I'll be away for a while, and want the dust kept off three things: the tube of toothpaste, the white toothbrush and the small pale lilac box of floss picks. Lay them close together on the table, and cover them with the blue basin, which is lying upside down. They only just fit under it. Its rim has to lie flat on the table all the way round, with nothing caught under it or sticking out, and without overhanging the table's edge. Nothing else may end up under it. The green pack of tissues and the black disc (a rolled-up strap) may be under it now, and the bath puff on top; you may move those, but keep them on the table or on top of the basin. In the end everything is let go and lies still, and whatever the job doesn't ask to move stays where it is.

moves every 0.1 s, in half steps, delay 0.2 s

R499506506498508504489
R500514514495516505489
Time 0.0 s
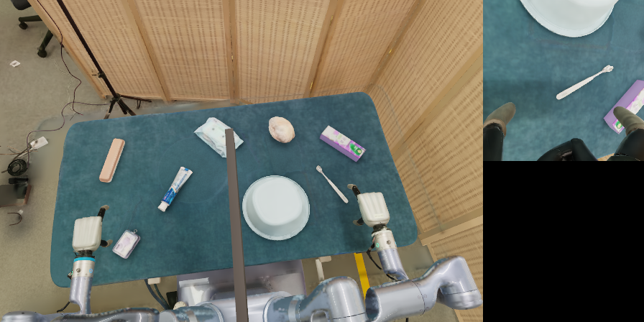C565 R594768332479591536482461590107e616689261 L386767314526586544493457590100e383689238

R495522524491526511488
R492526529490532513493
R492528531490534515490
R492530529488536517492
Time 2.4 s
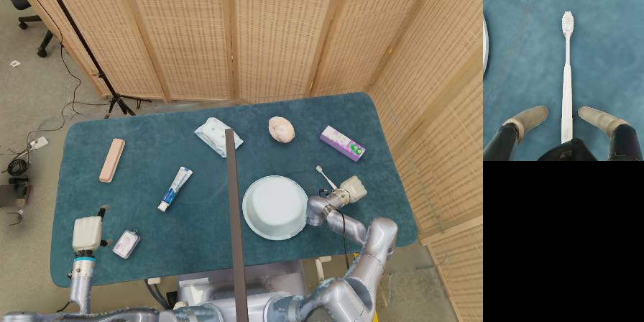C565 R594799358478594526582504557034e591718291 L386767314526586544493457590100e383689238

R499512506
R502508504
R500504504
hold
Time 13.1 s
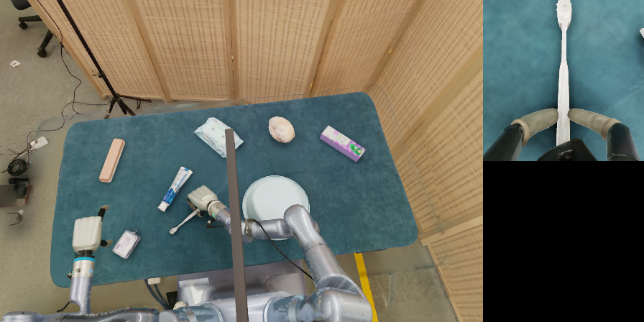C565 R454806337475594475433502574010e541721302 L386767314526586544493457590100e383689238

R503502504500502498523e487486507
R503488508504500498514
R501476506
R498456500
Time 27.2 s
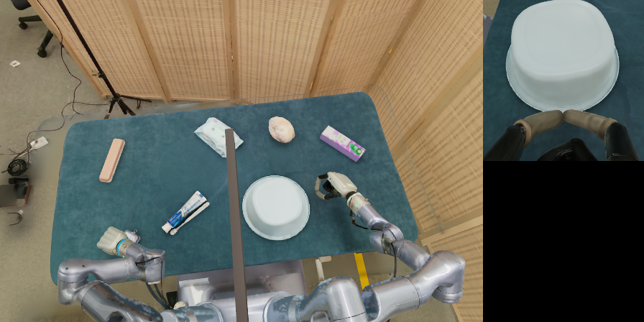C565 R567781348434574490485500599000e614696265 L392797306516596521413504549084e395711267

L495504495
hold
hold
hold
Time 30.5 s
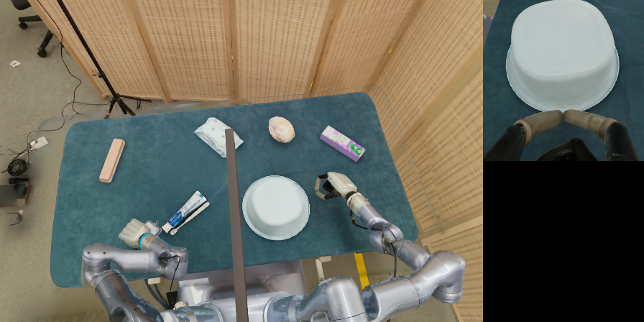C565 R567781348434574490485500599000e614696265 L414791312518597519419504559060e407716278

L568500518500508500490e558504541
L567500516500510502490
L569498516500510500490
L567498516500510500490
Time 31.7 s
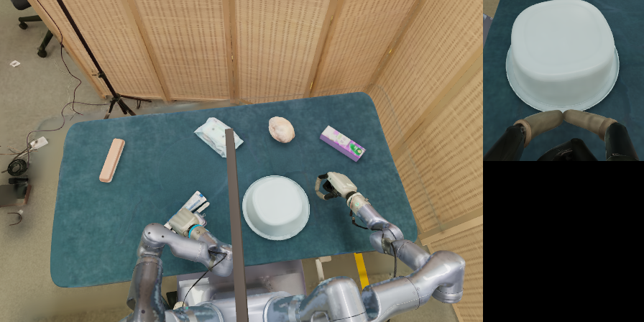C565 R567781348434574490485500599000e614696265 L453797321521597514431504573060e440721292

L498526500
L498520498
L500512500
L500508500e511490507
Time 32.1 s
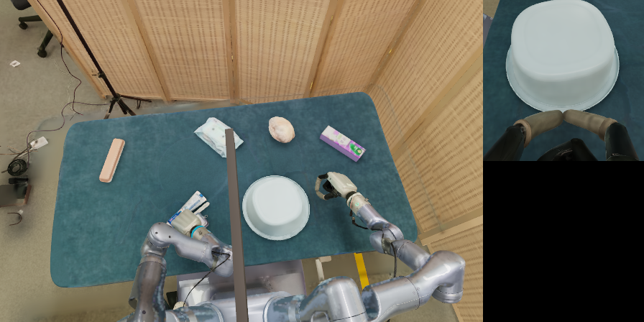C565 R567781348434574490485500599000e614696265 L453801322521597515432504573060e443720293

L500504500502502500522e513484512
L498500502500502500522
L498488502500500500511
L500476500
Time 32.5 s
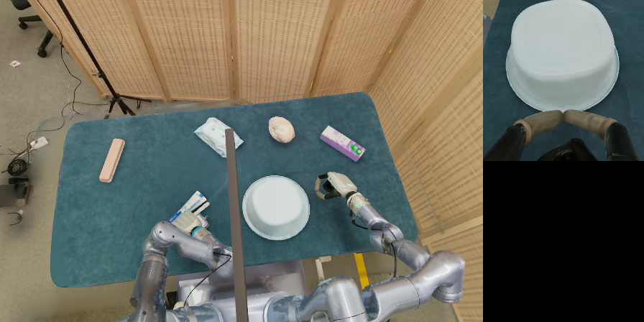C565 R567781348434574490485500599000e614696265 L453803322521597515432503573066e445719294

L500454500
L498438502e499450526
L498444502e505448525
L498456500
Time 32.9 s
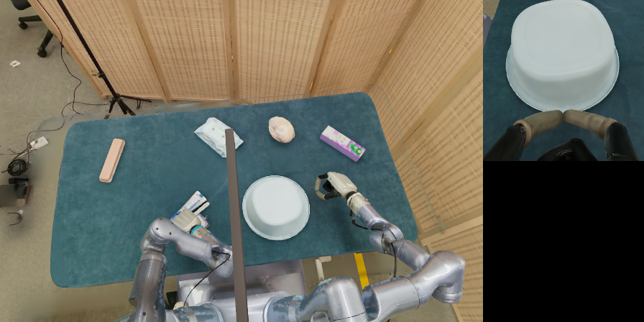C565 R567781348434574490485500599000e614696265 L454796322522596515432504573071e444716295

L498478500
L498492502
hold
hold
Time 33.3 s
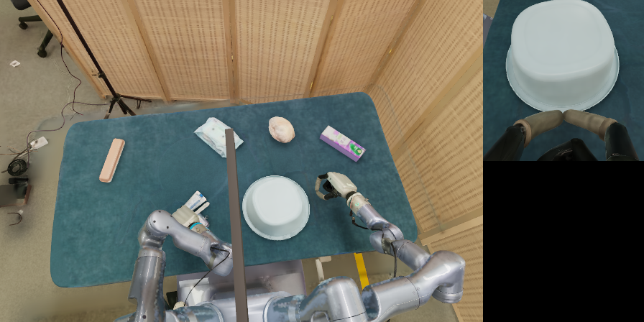C565 R567781348434574490485500599000e614696265 L453789322521597515432503573071e444709299

L506478503
R500500498 L511456507
L527456523505510493492
R500502498 L543470531508520487492e502448514
L554484539508526483484e503452512
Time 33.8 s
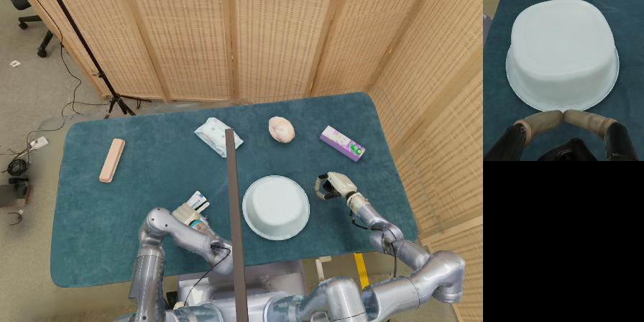C565 R567781348434574490485500599000e614696265 L455784323522596515433504574071e444706300

L556494539508528483486
L539498527507518489500
R502502498 L542500523505516489487
L555502527508522487486
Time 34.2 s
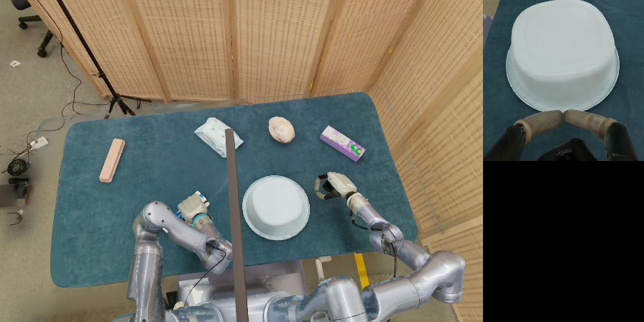C565 R566781348434574490485500599000e614696265 L465781330535592516446506584055e444699302

R502502500 L551500524508520487495
R504502500 L552500518508522485487
R504502500 L558500519508526483487
R502502500 L559502515508528483483
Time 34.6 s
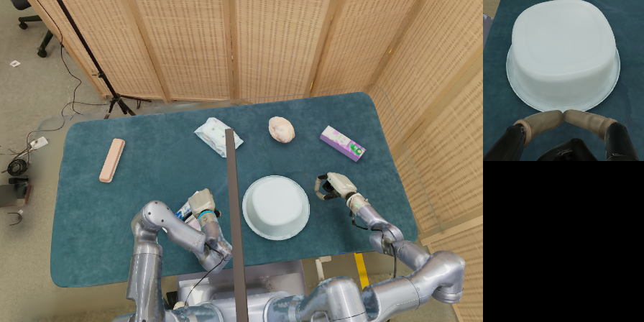C565 R566781348434574490485500599000e614696265 L475781335546588515459506591037e443698302

R502502500498500502500 L551500510508524485487
L539500507507518489500
L532500504505514491487
L526502501503512492487
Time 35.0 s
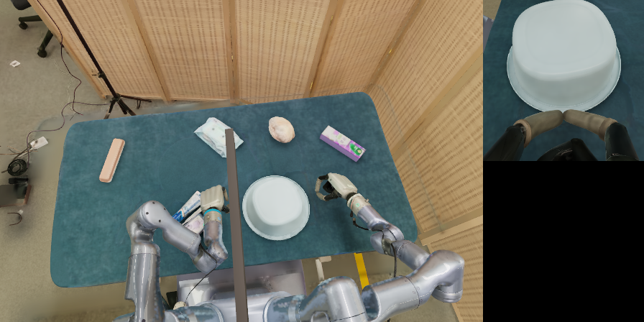C565 R567782348433573489486501599000e614696265 L486781338558581511476504597014e441698302

L522502503503510494500
L516502504503508494500
L514502504502506496500
L512502503502506496500
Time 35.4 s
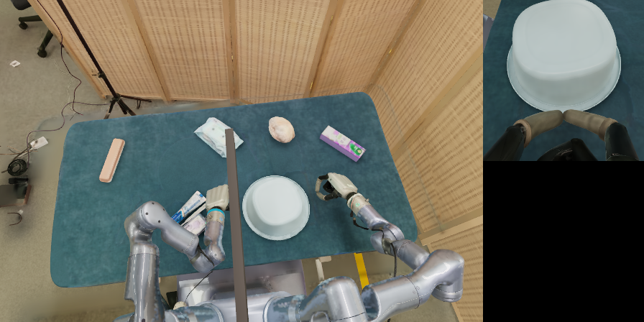C565 R567782348433574489485501599000e614696266 L492781338563577508484503599000e440698301

L512500501502506496500
L512502499502504496500
L510502501502504498500
L504502500
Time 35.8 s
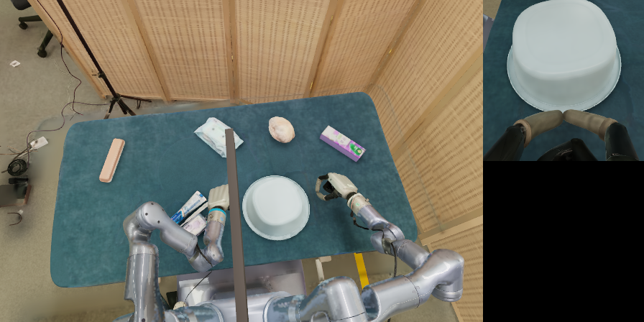C565 R567782348433574489485501599000e614696266 L494781339565575507488502599000e439699301

hold
hold
hold
hold
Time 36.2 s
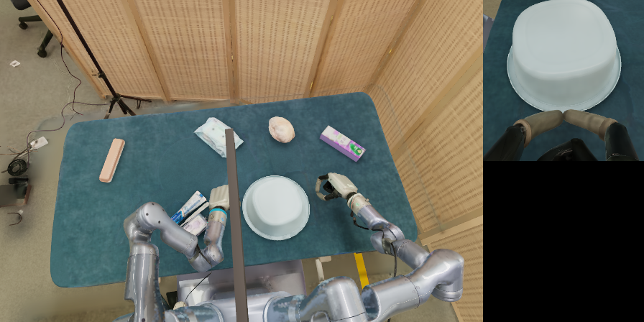C565 R567782348433574489485501599000e614697266 L495781339566575506489501599000e440700301

R498522500 L504522502
R494544499502502500500 L506542503
R483562494 L512562497
R479566493 L518570498
R484548496 L515550496
R476536497 L518538498
